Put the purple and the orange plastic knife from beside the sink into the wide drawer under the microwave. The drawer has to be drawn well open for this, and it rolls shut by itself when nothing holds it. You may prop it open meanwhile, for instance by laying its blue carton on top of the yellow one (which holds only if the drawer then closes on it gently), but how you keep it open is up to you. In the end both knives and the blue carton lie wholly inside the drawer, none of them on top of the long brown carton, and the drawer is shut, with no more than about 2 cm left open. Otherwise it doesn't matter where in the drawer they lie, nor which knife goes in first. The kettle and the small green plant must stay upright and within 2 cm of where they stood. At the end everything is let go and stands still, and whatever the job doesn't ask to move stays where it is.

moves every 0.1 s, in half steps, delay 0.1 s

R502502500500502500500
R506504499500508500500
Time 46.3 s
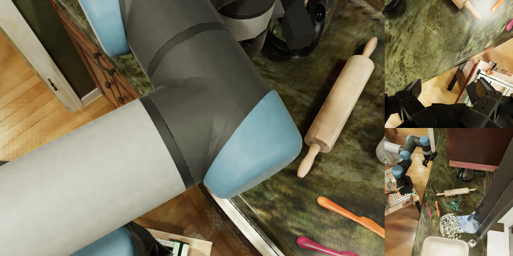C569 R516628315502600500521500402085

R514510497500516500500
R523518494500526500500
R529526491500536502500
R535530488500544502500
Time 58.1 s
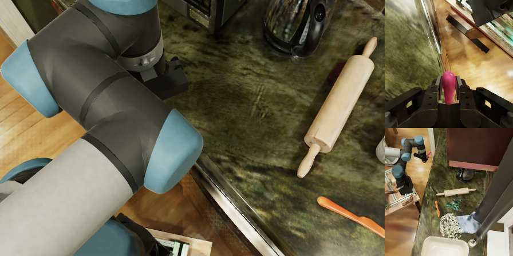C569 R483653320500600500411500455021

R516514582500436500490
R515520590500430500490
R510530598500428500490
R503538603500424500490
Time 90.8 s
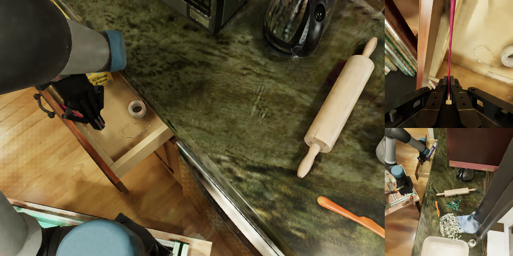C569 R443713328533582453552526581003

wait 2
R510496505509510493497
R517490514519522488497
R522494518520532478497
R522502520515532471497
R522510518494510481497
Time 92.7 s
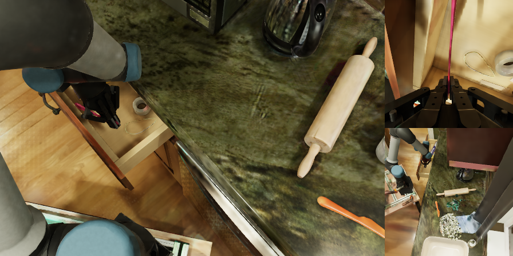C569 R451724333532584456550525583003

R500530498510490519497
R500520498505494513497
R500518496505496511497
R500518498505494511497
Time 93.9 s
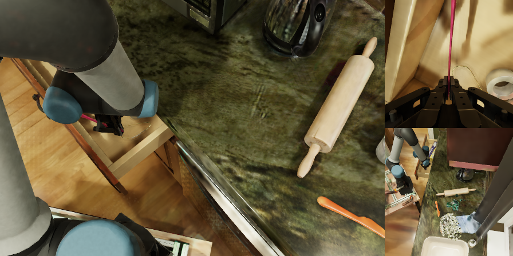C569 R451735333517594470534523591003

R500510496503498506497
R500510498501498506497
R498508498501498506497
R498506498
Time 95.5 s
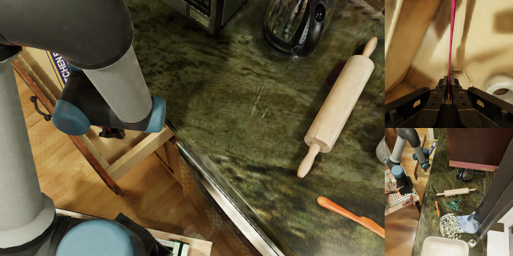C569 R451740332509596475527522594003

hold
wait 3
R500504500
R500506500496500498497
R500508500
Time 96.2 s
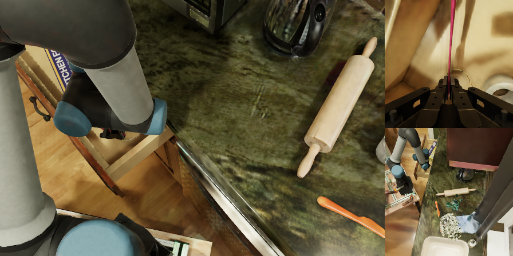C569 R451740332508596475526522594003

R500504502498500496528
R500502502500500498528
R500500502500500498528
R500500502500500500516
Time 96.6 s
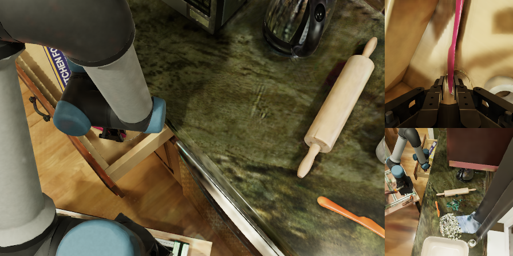C569 R451741331510596473527523594020

R500498504500500500505
hold
hold
hold
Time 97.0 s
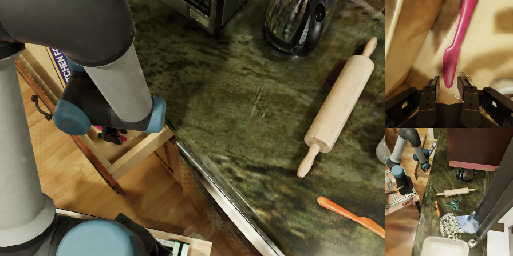C569 R451741331510596473526524593031

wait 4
R500488502
R500476500
R500480500
R500492498
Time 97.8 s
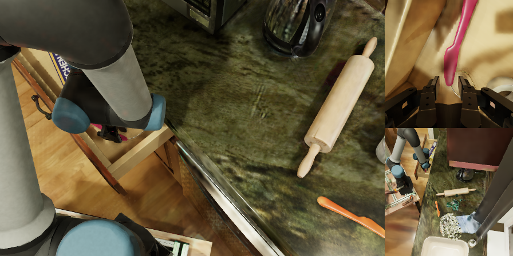C569 R451738332510596473526523594031

hold
hold
hold
hold
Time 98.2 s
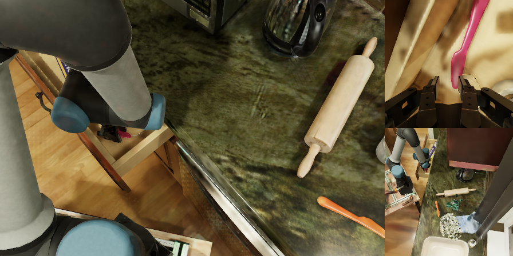C569 R451738332510596473526523594031

hold
hold
R500492500
R500470504
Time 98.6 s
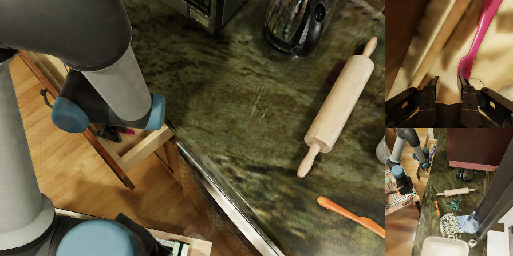C569 R451738332510596473526523594031

R499436508
R497404510
R497378508
R496362500
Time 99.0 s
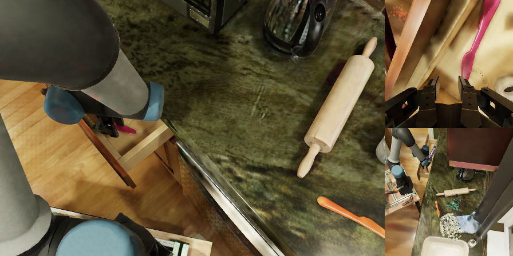C569 R451726332510596473526524593031

R494354485
R491356473
R492368465
R492388461
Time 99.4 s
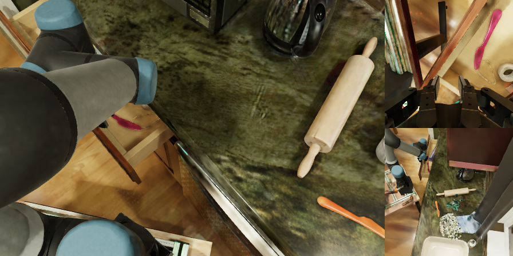C569 R450700328510596473526524593031

R494414465
R496444477
R499474492
R500492500
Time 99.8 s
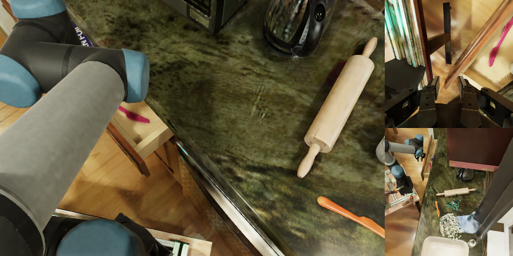C569 R449686322510596473526524593031

R500498504
hold
hold
hold
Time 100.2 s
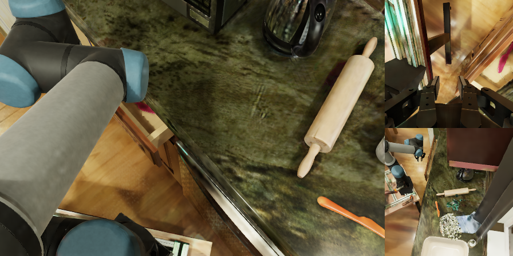C569 R449685322510596473526524594031

hold
hold
hold
hold
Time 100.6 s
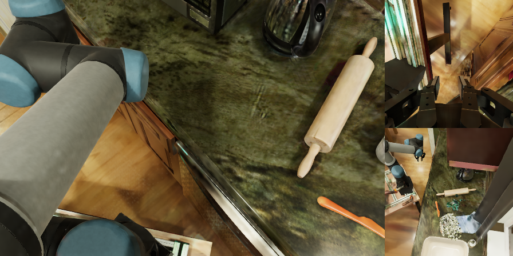C569 R449685323510596473526523594031

hold
hold
hold
hold
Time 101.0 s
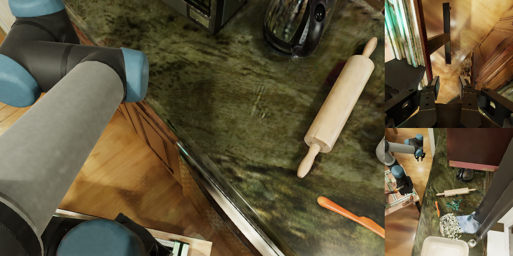C569 R449685323510596473526523594031

R504500502
R517498508502502502500
R537498516502502504500
R560496524503504506500
R579496530503506508500
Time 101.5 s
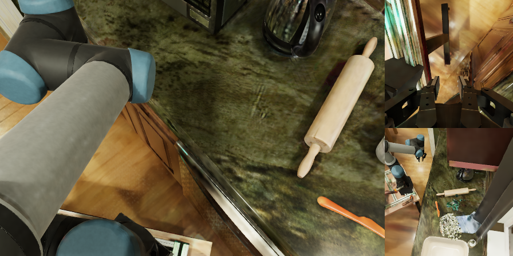C569 R453685325508596474527523594031

R601492533505508509500
R619492531507508509500
R636490522509510509500
R652490512509510509500
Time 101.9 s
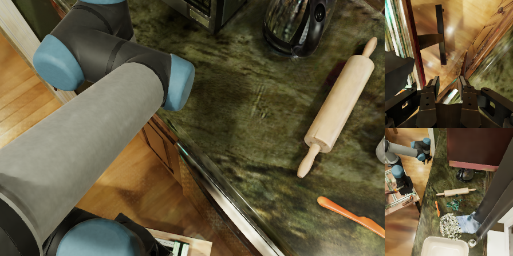C569 R472683330502597477530521593031

R663490499509510509500
R673490484511510507500
R680488467514510505500
R683486447514510503500
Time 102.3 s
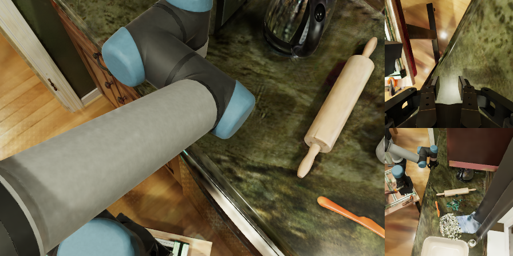C569 R502681330495599484535516592031

R679486426512510501500
R670488409512510499500
R660488394510510497500
R645488384510508497500
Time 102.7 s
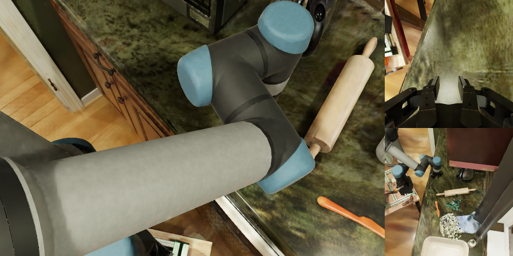C569 R534679316494600493541509591031

R627486379509508495500
R607488379507506495500
R591490383505506494500
R571492395504506496500
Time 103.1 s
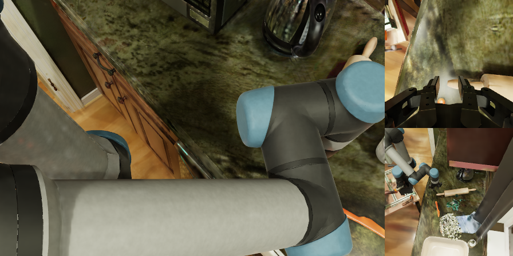C569 R557677295497600498546503589031

R556492411504506496500
R537494432
R523496456
R508500481
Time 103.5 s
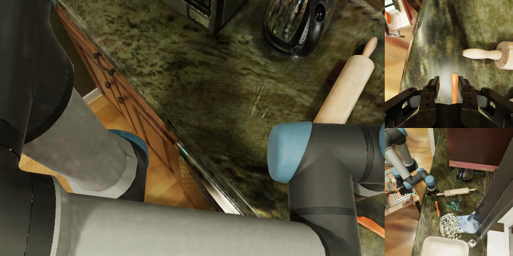C569 R566675280499600500548500588031

R503500494
hold
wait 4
R512522499
R540568502
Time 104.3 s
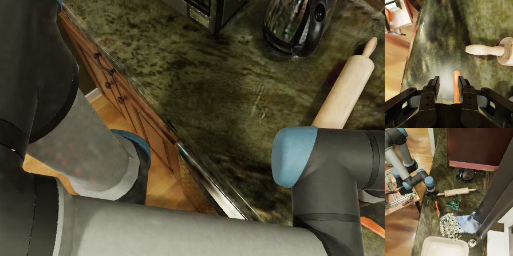C569 R567675278499600500548500588031

R562612504
R554608506
R526558503
R506514503
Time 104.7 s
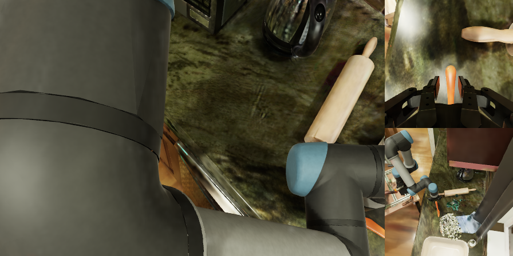C569 R576692278499600500548500588031

hold
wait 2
R500510502500500498508
R500520504500500498508
R500528504500500498507
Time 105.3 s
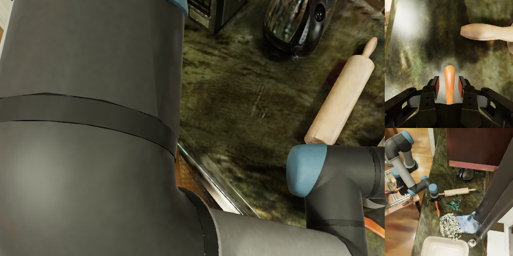C569 R577694279500600500548500588038

R498528504
R496520502
R496520502
R496520502
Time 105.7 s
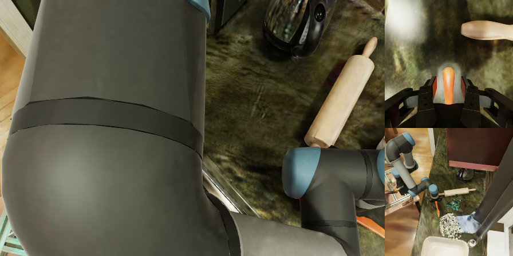C569 R577698279501600500548500588039

R496522502
R494512501500500502461
R496506502500500502461
R496504502500500502463
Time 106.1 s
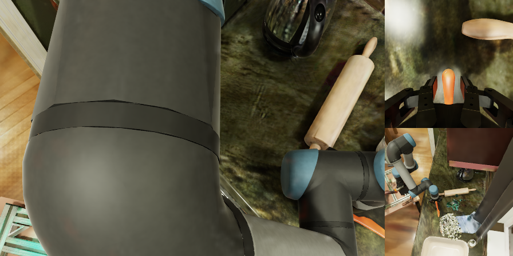C569 R576700279500600500548500588023

R498502502500500500477
R498502502500500500480
R498502502500500500480
R496502502500500500480
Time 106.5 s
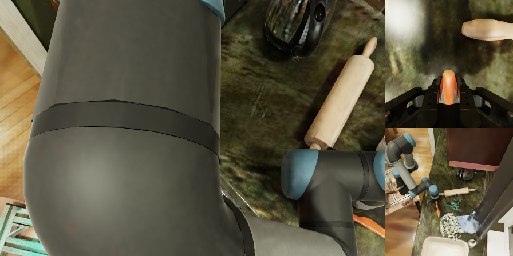C569 R577700279500600500548500588020

R496502500
R496502500
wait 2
R498490500
R498478500
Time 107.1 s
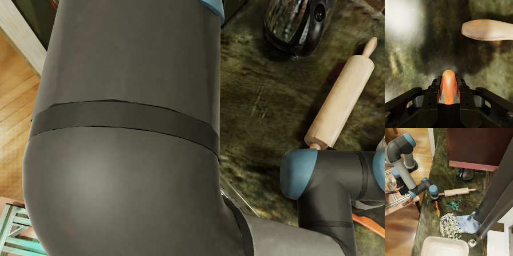C569 R576700279500600500548500588020

R498470500
R500468500
R502466500
R504464500
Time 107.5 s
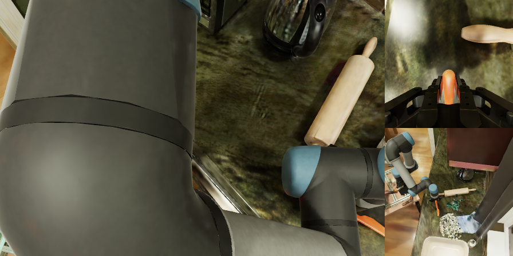C569 R576696279499600500548500588020

R504474500
R504486500
R504494500
R504494500
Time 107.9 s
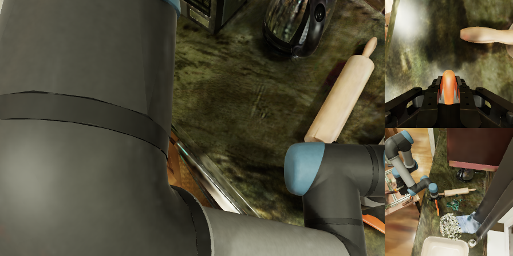C569 R576692279500600500548500588020

R504494500
R504496500
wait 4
R498498504
R489492513500502500490
R477482528500508500490
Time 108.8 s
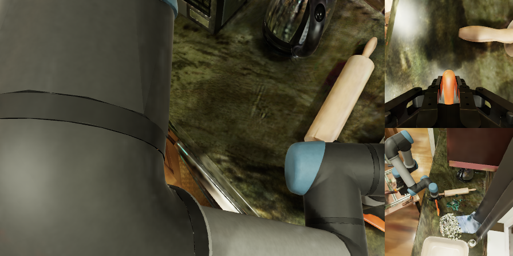C569 R576691280500600500548500588020

R463472542500512500490
R450464555500516502490
R435458566500518502490
R420454570500522502490
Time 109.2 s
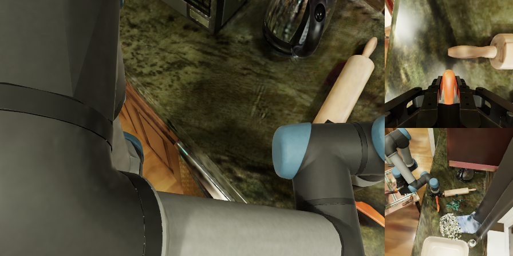C569 R570686288500600500555500583020

R408452573500526500490
R396450574500528500490
R386450571500530500490
R377452565500530500490
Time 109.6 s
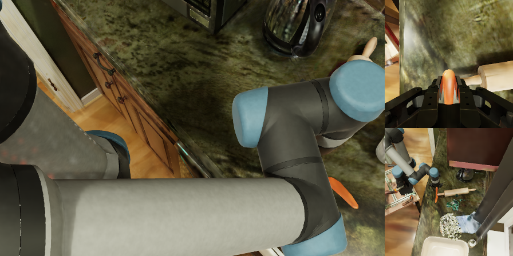C569 R553676301500600500568500573020

R371456557500530500490
R366458548500530502490
R364462536500530502490
R365466526500530502490
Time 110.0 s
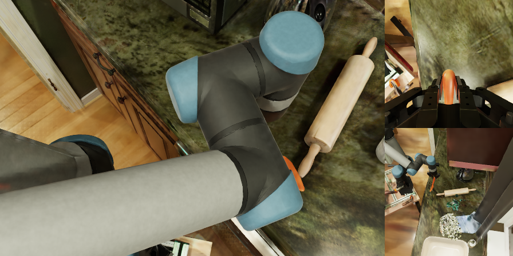C569 R530667312500600500581500559020

R368474516500530500490
R375478507498530500490
R384484498498528500490
R394486493500524502490
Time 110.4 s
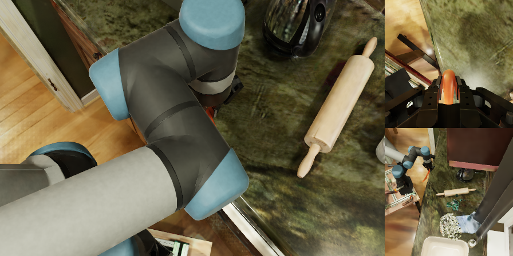C569 R506661315501600500591499542020

R409492488500520502490
R423494486500518502490
R437498485498516500490
R453500487500512500490
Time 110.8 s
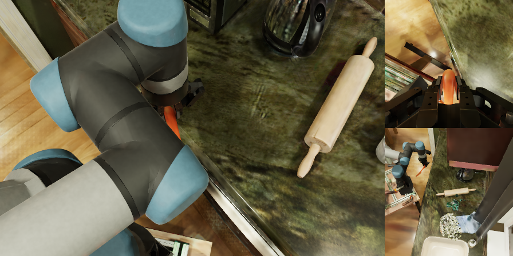C569 R490659313500600500596500530020

R471504491498506500490
R488504495
R496506498
R498504498
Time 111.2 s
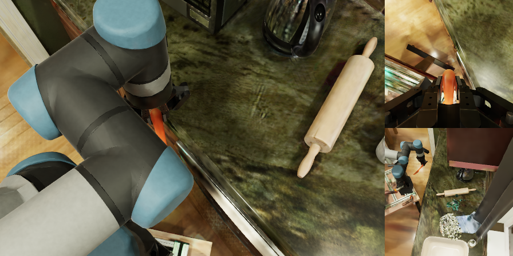C569 R485658312501600500597499526020

R498504498
R498504498
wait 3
R502502502
R503500510500504500490
R506498521500510500490
R511494531502516500490
R514494544502520500490
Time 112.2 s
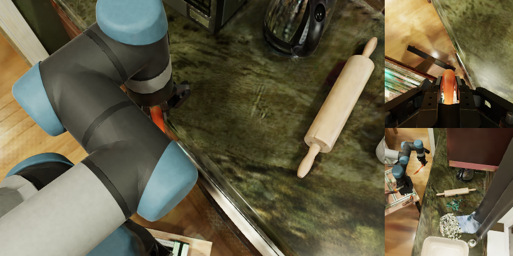C569 R485659314500600500598500522020

R516496554500524500490
R515498566500528500490
R516502576500532500490
R513506586502536500490
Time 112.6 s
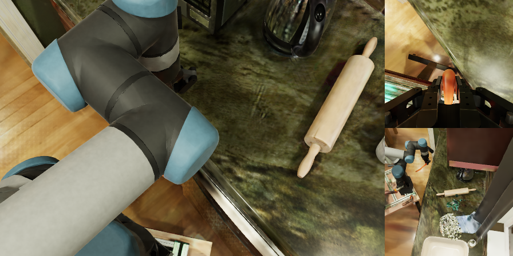C569 R488659324500600499600500506020

R508514593500538500490
R504520599500538498490
R497528604500540498490
R493536610502540500490
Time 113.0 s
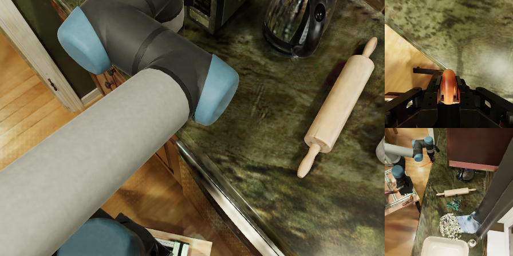C569 R489662341500600499598500482020

R484544611502540500490
R479552608500540500490
R471558606500540500490
R465562601500538500490
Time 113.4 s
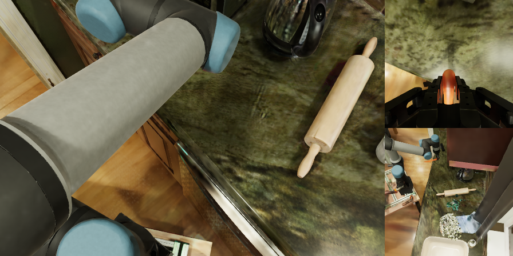C569 R486671361500600499590500457020

R460564594502536500490
R459566586500534498490
R458564576500532500490
R459560566500528500490
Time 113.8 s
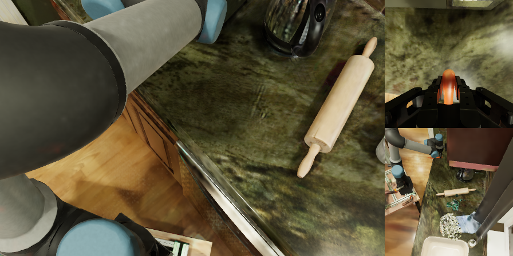C569 R479684377500600499578500438020

R462552554502524500490
R467544543502518500490
R477532532502514500490
R486520523500508500490
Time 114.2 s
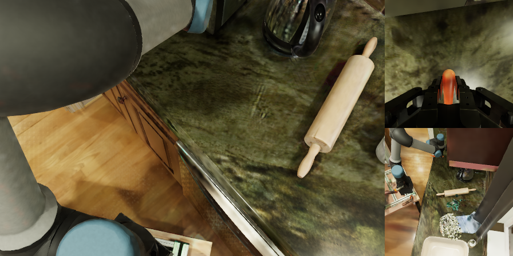C569 R472694386500600500568500427020

R495506514
R497500506
R500498504
R500498504
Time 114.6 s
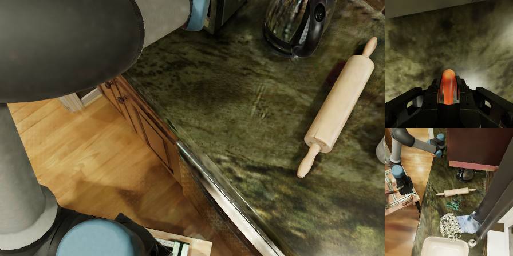C569 R471695388500600499566500425020

R502498504
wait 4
R500510500
R498518498
R498526498
R496528496
R496520496500500500521
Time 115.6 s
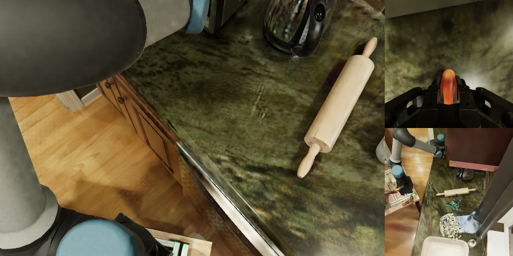C569 R471698388500600500566500425020

R496510496500500500521
R498504498500500500521
R498502496500500500514
R498502496
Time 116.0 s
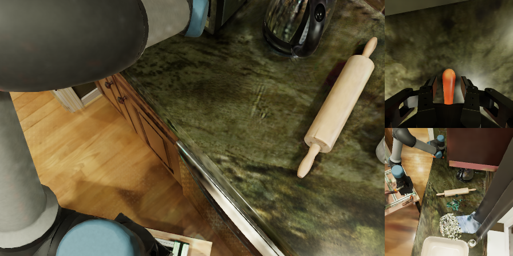C569 R470700388500600500566500425040

hold
hold
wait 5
R493500493
R483500486
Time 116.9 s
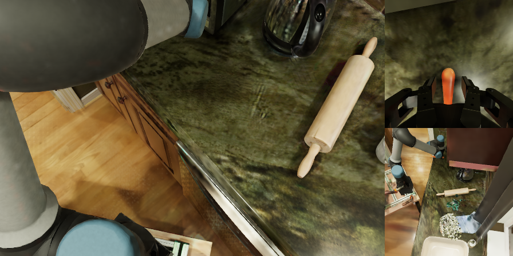C569 R470700387500600500566500425041

R478500482
R478498482
R478498480
R478498480
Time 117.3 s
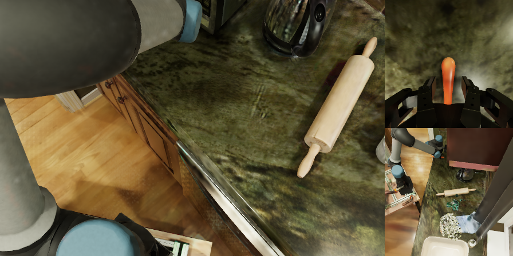C569 R466700384500600500566500425041

R478498480
R478498482
R478498482
R478498482
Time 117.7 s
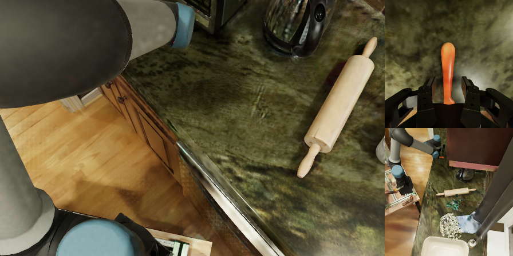C569 R462700380500600500566500425041

R478498482
R478498480
R478500480
R478498480
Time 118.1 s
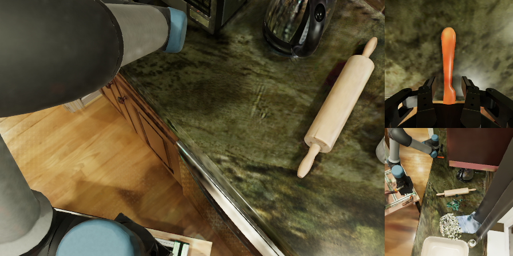C569 R458700377500600500566500425041

R478498482
R480498482
R487500489
R487500489
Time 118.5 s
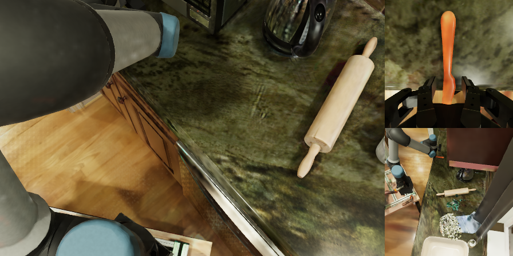C569 R454700373500600500566500425041

R487498489
R485498488
R487498491
R487500491
